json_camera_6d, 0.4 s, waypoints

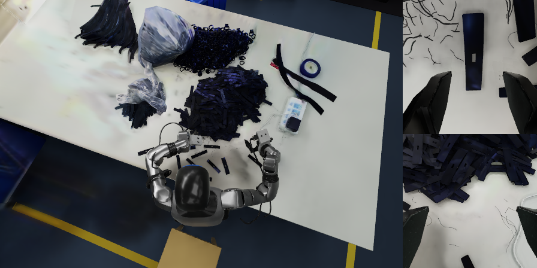R 260 20 1022, -30 -46 84, 93 -34 15, 82. L -84 69 1128, 1 33 94, 8 94 -33, 49. Camera 1133, -1 -32 -95
{"right": {"position": [0.260, 0.020, 1.022], "rotation": [-0.215, -0.823, -0.526, 0.928, -0.340, 0.152], "gripper": 0.082}, "left": {"position": [-0.084, 0.069, 1.128], "rotation": [0.997, -0.077, 0.017, 0.078, 0.940, -0.333], "gripper": 0.049}}

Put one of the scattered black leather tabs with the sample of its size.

{"right": {"position": [0.260, 0.020, 1.022], "rotation": [-0.215, -0.822, -0.526, 0.928, -0.341, 0.152], "gripper": 0.082}, "left": {"position": [-0.081, 0.078, 1.165], "rotation": [0.996, -0.091, 0.022, 0.093, 0.939, -0.331], "gripper": 0.047}}
